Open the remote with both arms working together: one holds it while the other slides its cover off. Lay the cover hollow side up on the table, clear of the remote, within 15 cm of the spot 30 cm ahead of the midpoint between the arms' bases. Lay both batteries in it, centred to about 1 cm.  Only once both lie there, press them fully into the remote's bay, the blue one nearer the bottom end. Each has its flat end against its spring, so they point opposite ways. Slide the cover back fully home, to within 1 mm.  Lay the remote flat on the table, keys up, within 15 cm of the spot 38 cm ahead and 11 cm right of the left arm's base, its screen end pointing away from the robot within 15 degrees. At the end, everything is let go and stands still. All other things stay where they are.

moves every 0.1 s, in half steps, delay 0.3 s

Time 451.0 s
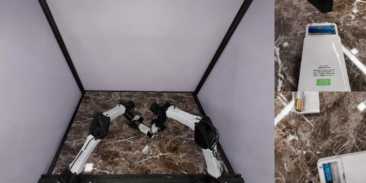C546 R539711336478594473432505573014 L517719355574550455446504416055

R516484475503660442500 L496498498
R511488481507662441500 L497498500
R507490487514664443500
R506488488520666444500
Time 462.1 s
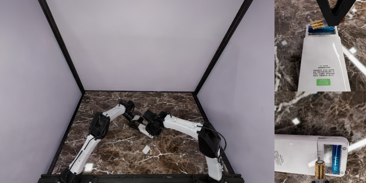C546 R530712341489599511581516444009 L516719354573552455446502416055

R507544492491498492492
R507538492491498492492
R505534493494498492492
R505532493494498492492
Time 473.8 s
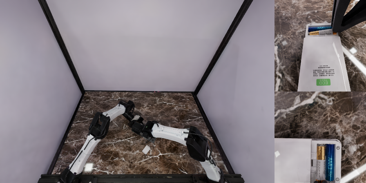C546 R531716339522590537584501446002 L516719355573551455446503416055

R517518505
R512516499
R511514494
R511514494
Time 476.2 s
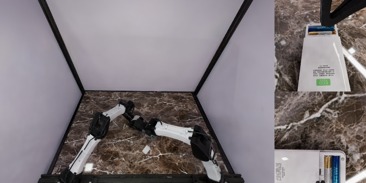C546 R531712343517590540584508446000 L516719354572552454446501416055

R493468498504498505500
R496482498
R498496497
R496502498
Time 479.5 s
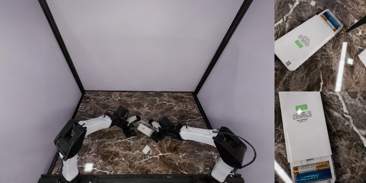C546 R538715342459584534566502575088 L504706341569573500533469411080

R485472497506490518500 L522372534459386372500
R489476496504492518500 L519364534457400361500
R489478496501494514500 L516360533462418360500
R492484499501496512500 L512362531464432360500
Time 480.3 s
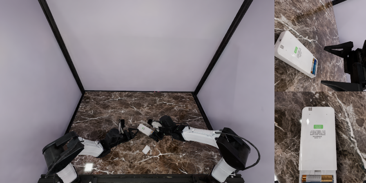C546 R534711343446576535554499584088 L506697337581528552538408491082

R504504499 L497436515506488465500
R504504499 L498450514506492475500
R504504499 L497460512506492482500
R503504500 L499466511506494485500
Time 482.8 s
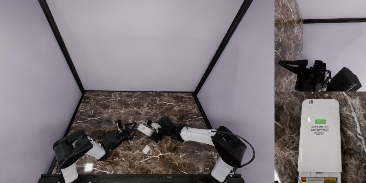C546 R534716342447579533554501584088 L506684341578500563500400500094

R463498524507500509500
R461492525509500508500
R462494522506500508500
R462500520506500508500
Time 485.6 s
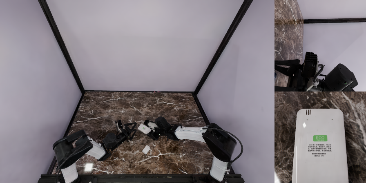C546 R528718345446577534558505581055 L506684341578500563500400501094

R472390494437544621490
R463374498430534628490
R459358496427524634490
R461358495426506626490
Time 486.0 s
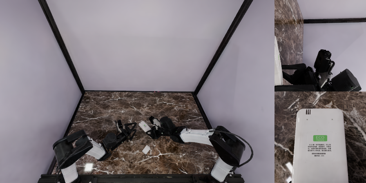C546 R526710343428560534567549556055 L506684341578500563500400501094

R470374488426494614490
R481388482437484592490
R490394480452480575490
R498412481475482553490
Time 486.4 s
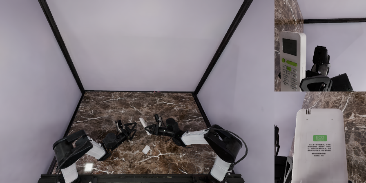C546 R520698344408527530533592519055 L506684341578500563500400501094

R505428486492486535490
R507442492502492522490
R509452495508494517490
R510460500510498513490
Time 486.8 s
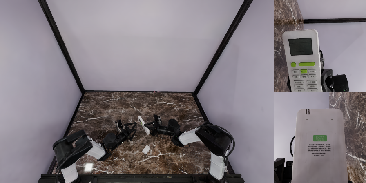C546 R518691342403509521509600497055 L506684341578500563500400500094

R510462500511498511490
R510468503512500509490
R507476499509500505490
R505484496507500502490
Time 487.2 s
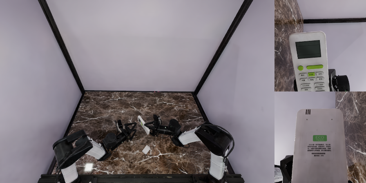C546 R518688342402505519504600494055 L506684341578500563500400500094

R502488496
R502492496
R503494498
R502496499
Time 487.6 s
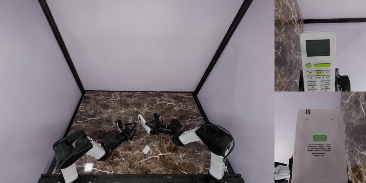C546 R519685342402501519501600498055 L506684341578500563500400500094

hold
R500504500
R500506500
R500506500
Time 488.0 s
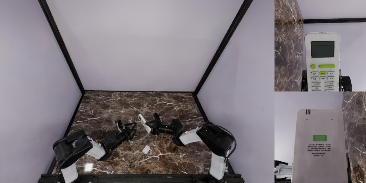C546 R519684342402500519500600499055 L506684341578500563500400500094

R500506500
R498504501
R498504501
R500504503
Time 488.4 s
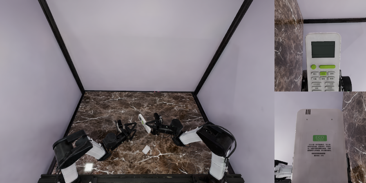C546 R519684342402500519500600500055 L506684341578500563500400500094

hold
hold
hold
hold
L519500518
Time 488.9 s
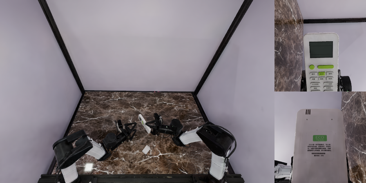C546 R519684342402501519501600499055 L506684341578500563500400500094

L534500534
L546500545
L543520542
L532540531493502508500
L524542527492502509500
L520536525493500508500
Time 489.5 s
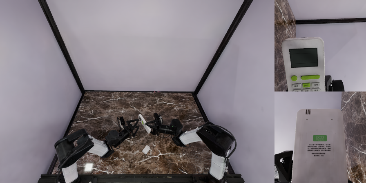C546 R519684342402501519501600499055 L511678345578495563496400497094

L517532525495500507500
L516532523495500507500
L512534521493500508500
L513534520493500508500
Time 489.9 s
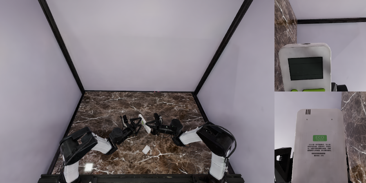C546 R519684342402501519501600499055 L515680348578496562497400498094

L513530520494500505500
L510532520494500505500
L507532515494500505500
L504532512494500505500
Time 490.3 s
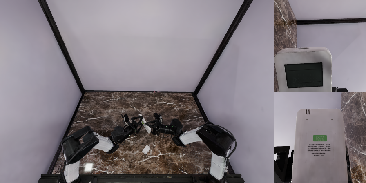C546 R519684342402501519501600499055 L517680350578496562497400498094

L502532509494500505500
L502532509494500505500
L502532509494500505500
L502532509494500505500
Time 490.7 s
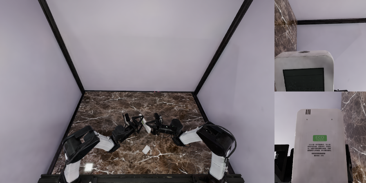C546 R519684342402501519501600499055 L518680351578497562497400498094

L501528507495500504500
L499516506
L500504503
hold
L500496500
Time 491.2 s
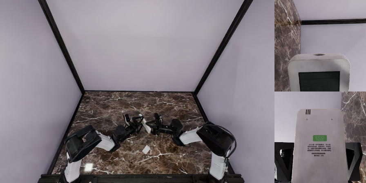C546 R519684342402501519501600499055 L518684352578500562500400500094

hold
hold
L500498500500500500460
L500498500500500500460
L500498500500500500465
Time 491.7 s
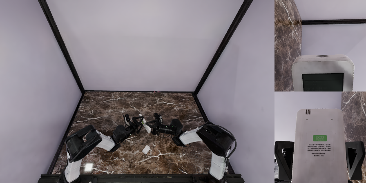C546 R519684342402501519501600499055 L518684352578500562500400500094

L500496500502500499489
L500496500502500499491
L500496500502500499491
R500500500500500500532 L500496500502500499491
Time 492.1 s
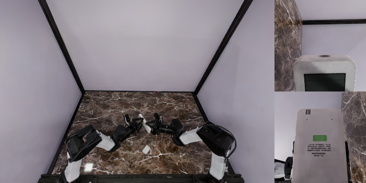C546 R519684342402501519501600499055 L518684352578500562500400501055

R499500498500500500532
R508500497500498500525
R519504495
R535506490497500500500
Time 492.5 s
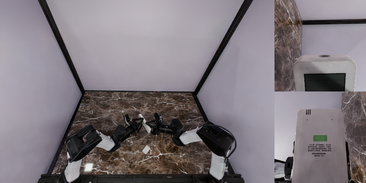C546 R519684342402501519501600499084 L518684352578500562500400501055

R548508483496502498500
R554518465481508492500 L498502497494500505490
R550522451470512485500 L495508494486500511490
R536530436455520475500 L490518487473498524490
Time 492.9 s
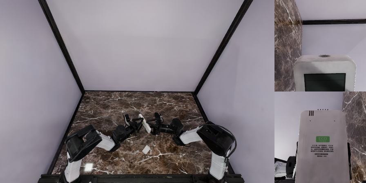C546 R521684343402500519500600500085 L518684352578500562500400501055

R523550432440530463500 L485518481463496531490
R510578421432536446500 L479516473455494540490
R507606418426540431500 L477528470449492548490
R517634421431546415500 L471550469442490558490
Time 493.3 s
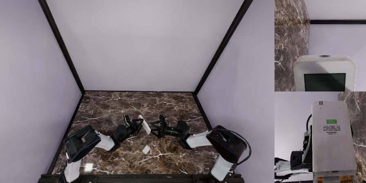C546 R527682337403506524504600491085 L518688352578510562507401508055

R526646423438548401500 L465568462438488566490
R530636428459546395460 L456582453434486575490
R540624431475542393460 L447586448433484580490
R551610442490536403460 L439584441434484585490
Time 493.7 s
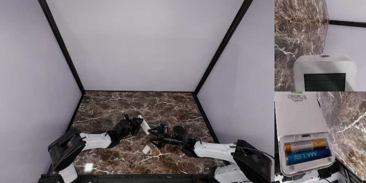C546 R523686323411534529523591464085 L516687350573535558523407527055

R561604455498530413460 L432590439433482590490
R567592478501526433460 L421608432431482600490
R562568495503520452478 L408616425431482607490
R552544505503514468500 L401608422439484604490
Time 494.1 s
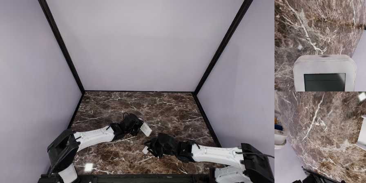C546 R519696311434567533549572451032 L516692347556568547545427551055

R538530506503510478500 L397592423446486600490
R530526502501508482500 L402574430459490583490
R526524500500506484500 L410558441469492570490
R520522500500504487500 L421534450479496552490
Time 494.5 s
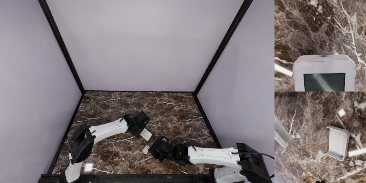C546 R524703310449578537558562448000 L513705342523594526562465570055

R513516497500502490500 L436512464488496537490
R508510497 L448500472494498528490
R502504496 L456496476496500524490
L460494478497500522490
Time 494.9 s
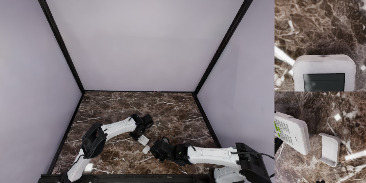C546 R527705310456581538560559446000 L507715337499599512565492575055

L461494480497500522490
L465496482498500520490
L470498485497500515490
L476500488497500512490
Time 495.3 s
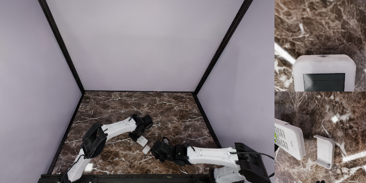C546 R528706310457582538561558446000 L505715336497599511565494576055

L482500494498500507490
L491500495
L498500497
hold
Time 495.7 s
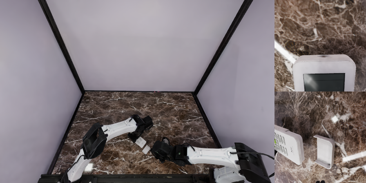C546 R528706310457582538561558446000 L502714335490599511565498576055

hold
R497514500501500502509 L499510498500500500509
R497530500 L499518498
R497554500 L498526497
R503574500 L500532500
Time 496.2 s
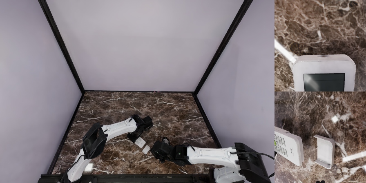C546 R528706310457582538561558446000 L501714334489599511565499576055

R509580498 L504530502
R509572498 L508528504
R504548502 L508526504
R502534503 L508526504
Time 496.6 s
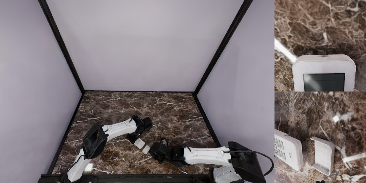C546 R526712310456581538561558446000 L500717333487599510565501576055

R506524501 L505524503
R512522499 L505520503
R516520498 L504520502
R520520497 L503520500
